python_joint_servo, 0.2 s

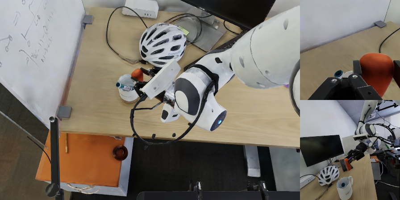R joints -12 33 30 -130 149 137 -12, 577 284 238, 67 65 -35, 72 -69 11, 45. Camera 101 256 965, 46 -1 -89, -2 -100 1
arm.servo_j([-0.212, 0.581, 0.518, -2.264, 2.594, 2.394, -0.201])
arm.gripper.move(0.045)

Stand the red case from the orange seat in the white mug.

arm.servo_j([-0.148, 0.725, 0.493, -2.128, 2.628, 2.362, -0.254])
arm.gripper.move(0.005)
